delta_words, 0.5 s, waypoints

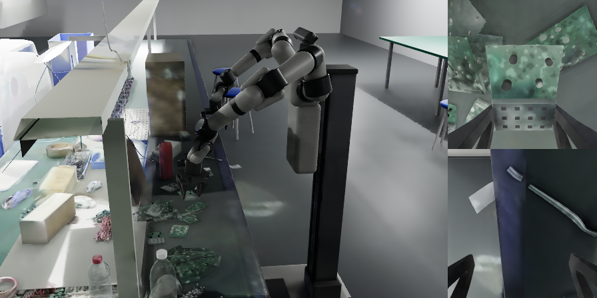R -38 686 2174, 1 100 -2, -99 1 -11, 89. L -118 743 1555, -10 99 -2, 90 10 43, 54. Camera 828, 0 34 94, 100 0 0

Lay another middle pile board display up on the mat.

R right 0 tipaway 0 L up 1 tipaway 0 close 7
